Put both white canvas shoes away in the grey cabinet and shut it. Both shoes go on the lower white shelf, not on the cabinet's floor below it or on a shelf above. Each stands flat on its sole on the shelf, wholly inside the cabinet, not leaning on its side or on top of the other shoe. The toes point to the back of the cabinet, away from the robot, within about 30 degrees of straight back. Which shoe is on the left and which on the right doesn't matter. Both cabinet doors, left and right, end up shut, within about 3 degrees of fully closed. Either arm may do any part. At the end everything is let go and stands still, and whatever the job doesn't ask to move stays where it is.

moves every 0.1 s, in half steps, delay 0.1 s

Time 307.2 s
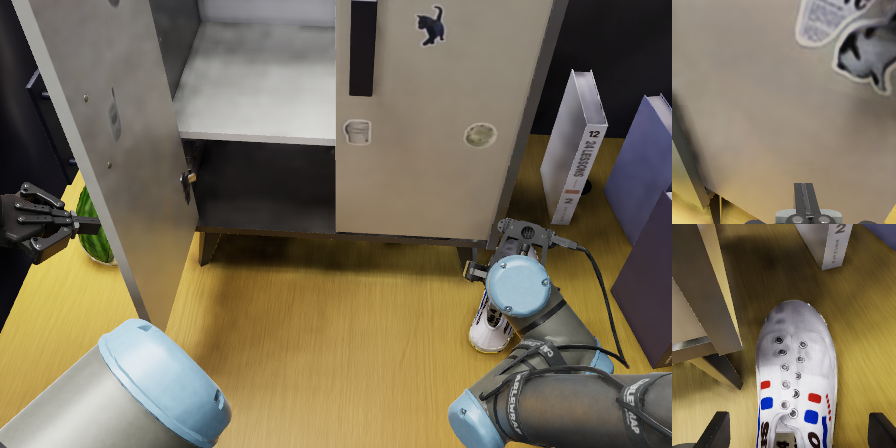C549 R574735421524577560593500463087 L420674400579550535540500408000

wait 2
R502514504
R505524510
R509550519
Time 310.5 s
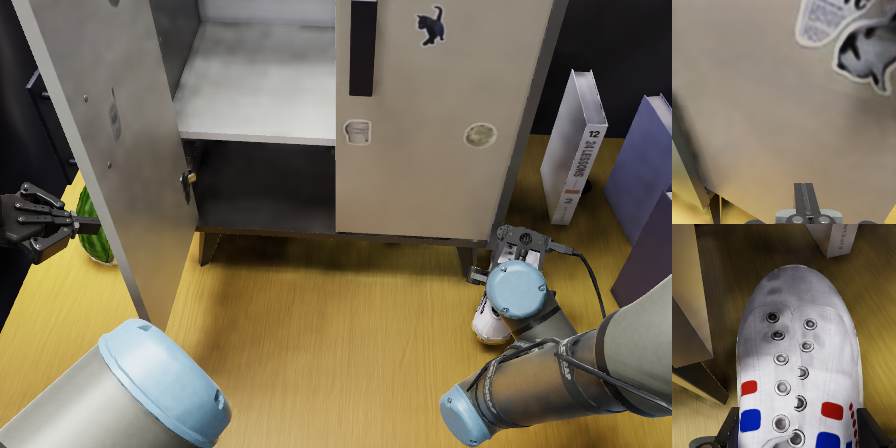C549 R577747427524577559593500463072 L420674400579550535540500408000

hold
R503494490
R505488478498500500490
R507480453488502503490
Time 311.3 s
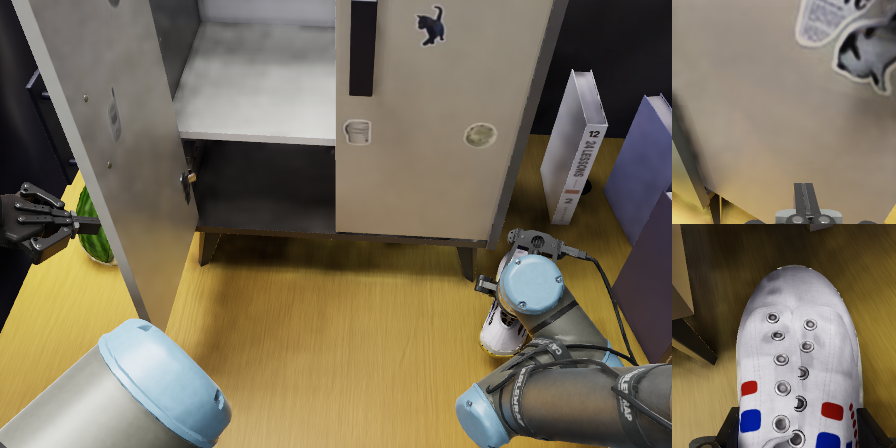C549 R577742415522585548592499461072 L420674400579550535540500408000

R456436409471500512490
R429418424476496507490
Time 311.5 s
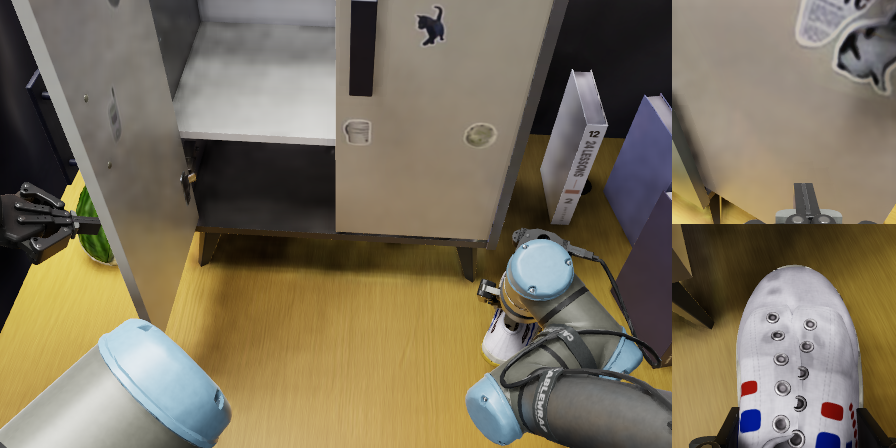C549 R575737406519590539592497461071 L420674400579550535540500408000

R412408437482496507490
R393398460490490505490
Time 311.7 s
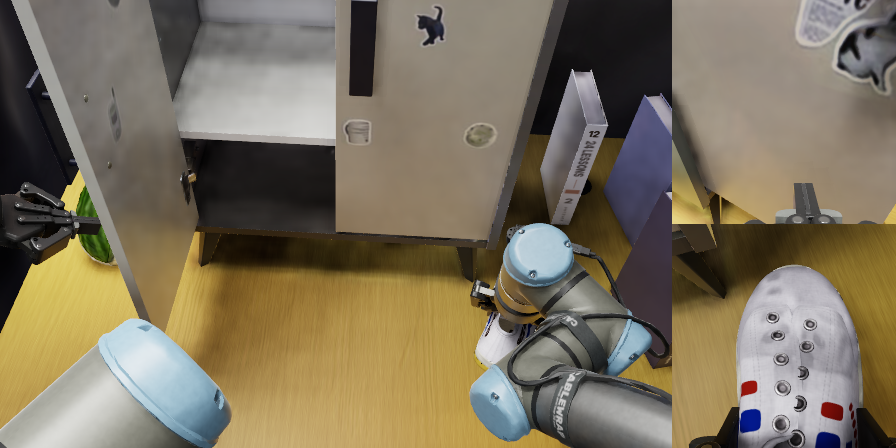C549 R569730399516593532592497462071 L420674400579550535540500408000

R388400473494488504490
R383400485498486502490
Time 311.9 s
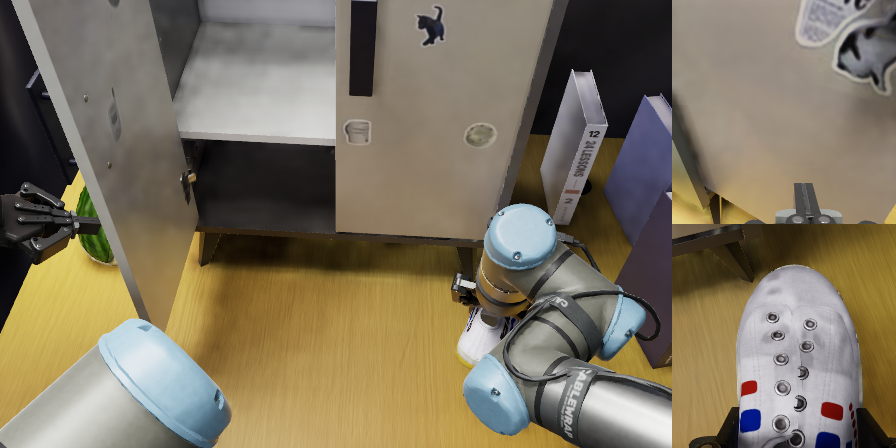C549 R559721395514595529594497465071 L420674400579550535540500408000

R381400489500486502490
R381398493502484502490
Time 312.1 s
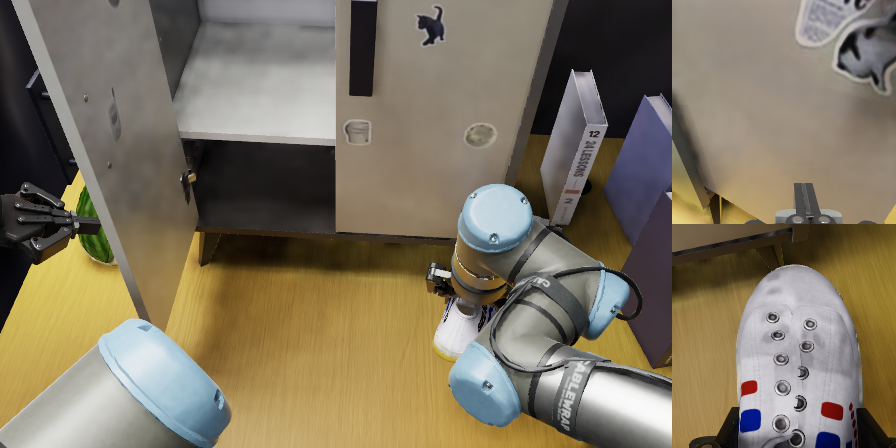C549 R548712394512595529595497469071 L420674400579550535540500408000

R382400497502484502490
R382400501504484500490
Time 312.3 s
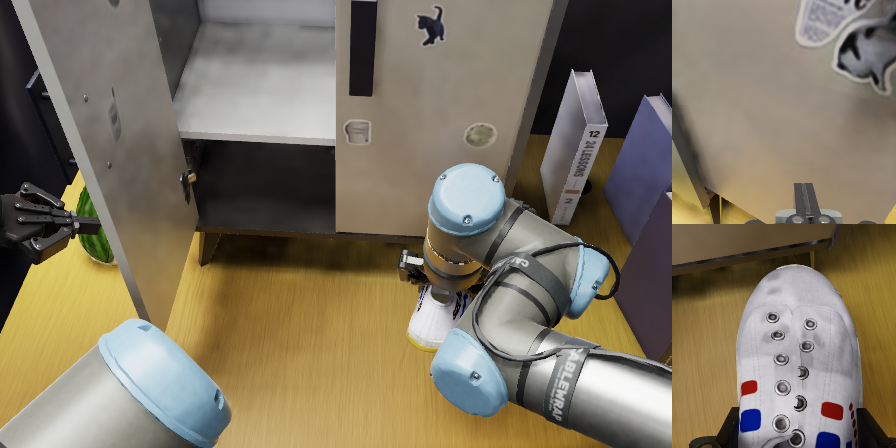C549 R538702393510595530597498474071 L420674400579550535540500408000

R382400503504486500490
R382400505504484500490
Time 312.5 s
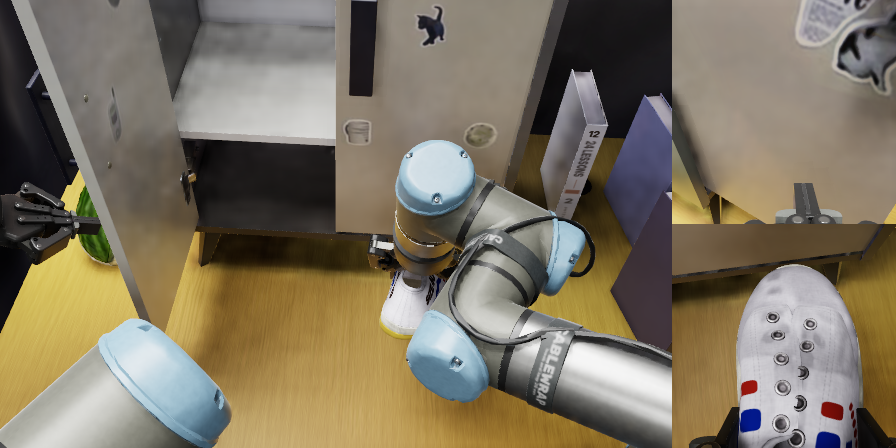C549 R527693394508594532598499479071 L420674400579550535540500408000

R382400507504484500490
R383404513504484498490
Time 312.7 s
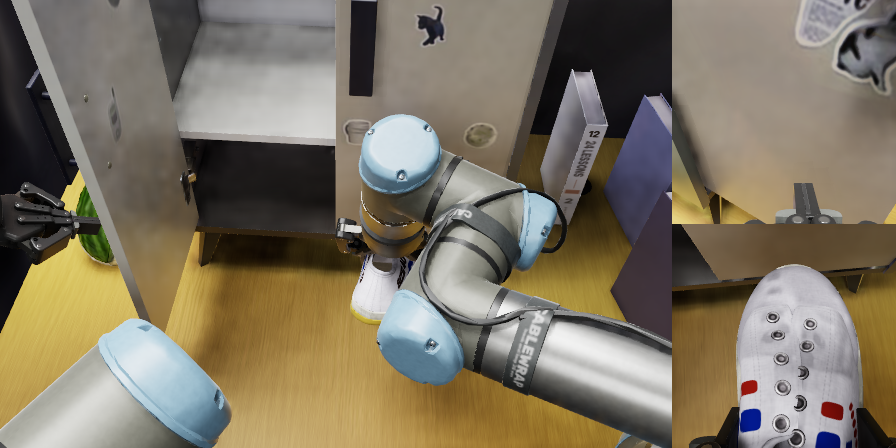C549 R516684394507594533599499483071 L420674400579550535540500408000

R381406519506486498490
R380410533508488498490
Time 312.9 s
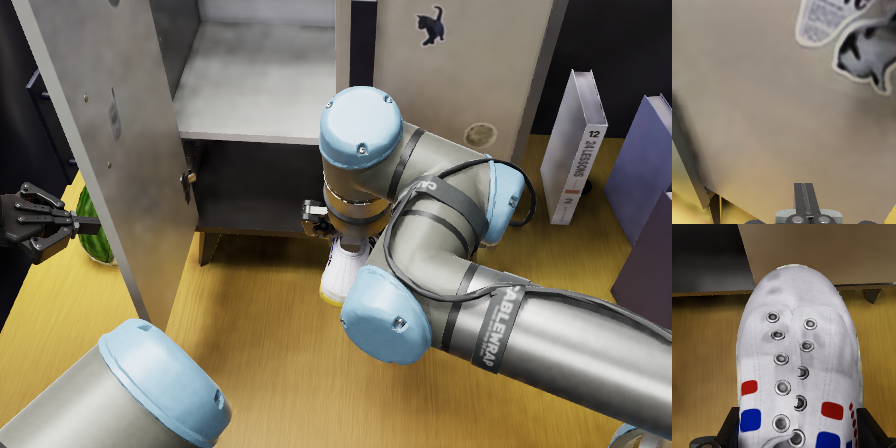C549 R505675395506594535599498488071 L420674400579550535540500408000

R380414541512488497490
R390428569516492497490
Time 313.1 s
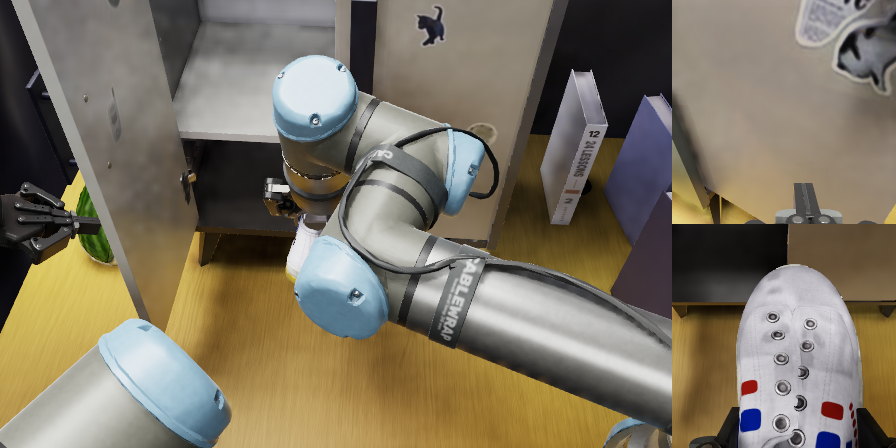C549 R494667398505593538600498492071 L420674400579550535540500408000

R397438588520496499490
R419460621526504500490
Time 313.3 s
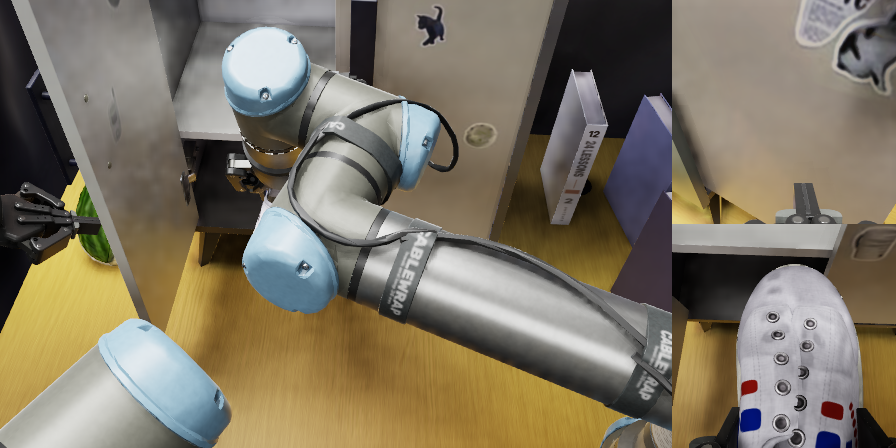C549 R484661404505590542600498494071 L420674400579550535540500408000

R438472636528508502490
R459490649526510502490
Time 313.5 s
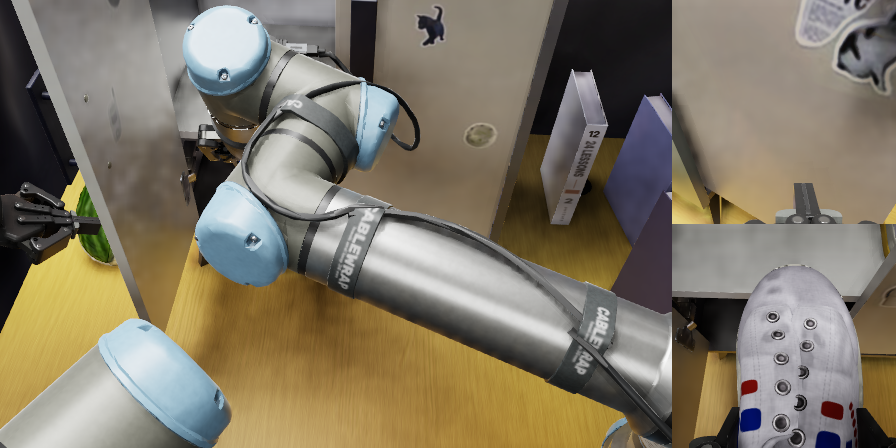C549 R477657415505587550600499493071 L420674400579550535540500408000

R465494650522508503490
R467504652516506501490
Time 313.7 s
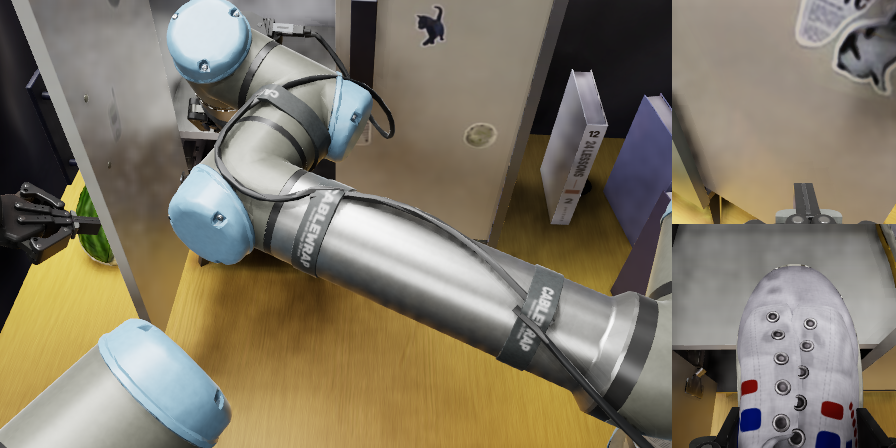C549 R473656429506582556599500490071 L420674400579550535540500408000

R467508652512506499490
R469518652508504498490
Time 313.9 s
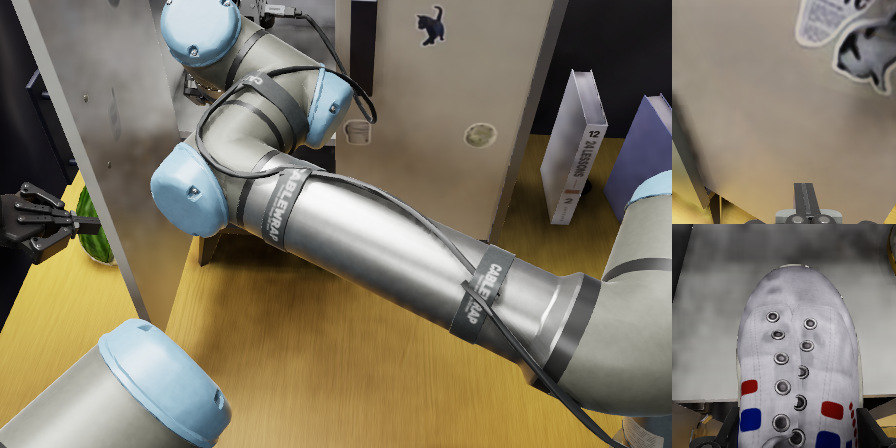C549 R470656443506580560599501488071 L420674400579550535540500408000

R475524652508502498490
R487532643
